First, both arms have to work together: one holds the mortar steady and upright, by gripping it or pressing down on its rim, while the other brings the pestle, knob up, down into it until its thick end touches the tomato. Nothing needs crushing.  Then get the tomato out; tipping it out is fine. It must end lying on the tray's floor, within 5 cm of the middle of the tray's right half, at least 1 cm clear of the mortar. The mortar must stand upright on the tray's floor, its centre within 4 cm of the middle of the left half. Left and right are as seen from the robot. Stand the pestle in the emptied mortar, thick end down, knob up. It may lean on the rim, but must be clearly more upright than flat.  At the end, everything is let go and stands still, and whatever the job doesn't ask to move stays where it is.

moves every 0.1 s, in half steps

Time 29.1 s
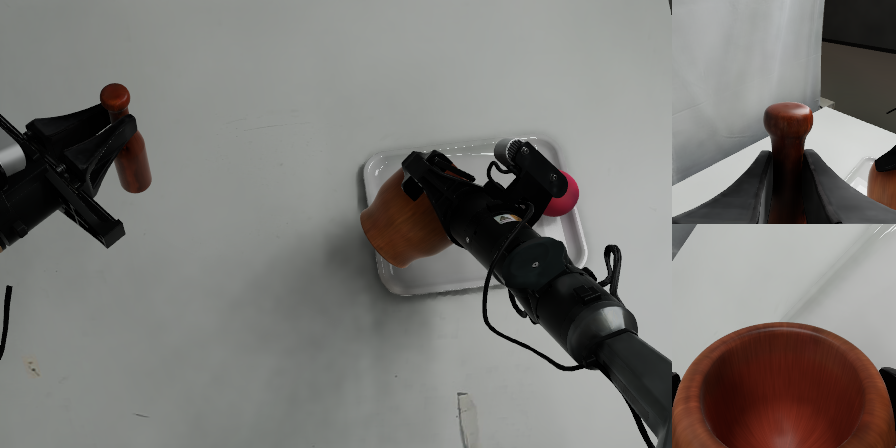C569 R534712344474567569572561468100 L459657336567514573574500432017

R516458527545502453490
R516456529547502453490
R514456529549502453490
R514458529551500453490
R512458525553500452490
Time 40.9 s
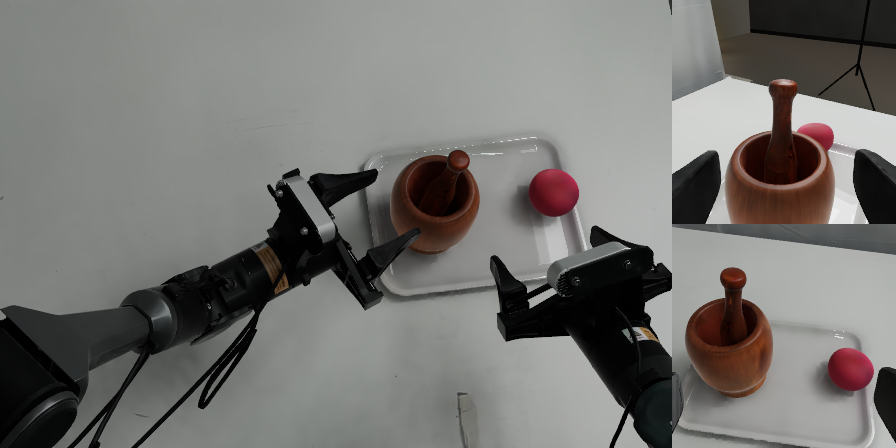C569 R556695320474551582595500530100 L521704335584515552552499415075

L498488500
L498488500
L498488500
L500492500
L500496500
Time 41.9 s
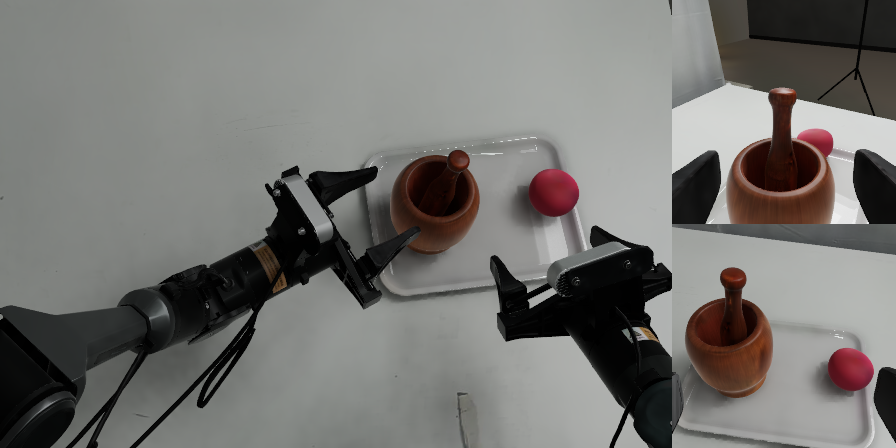C569 R556695320474551582595500530100 L521702335585512551552500414075

hold
hold
hold
hold
hold
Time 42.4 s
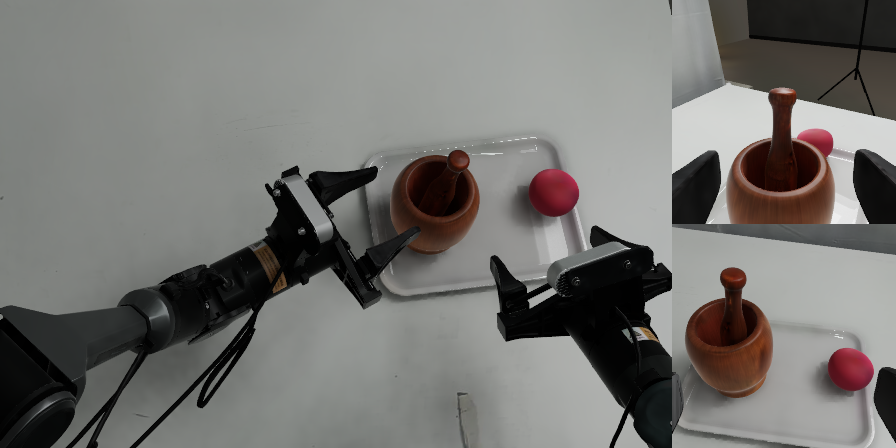C569 R556695320474551582595500530100 L521702335585512551552500414075

hold
hold
hold
hold
hold
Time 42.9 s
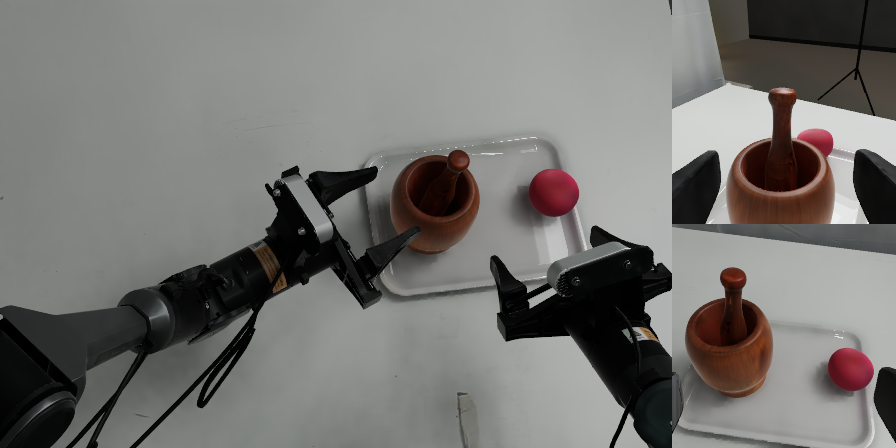C569 R556695320474551582595500530100 L521702335585513551552500414075

done
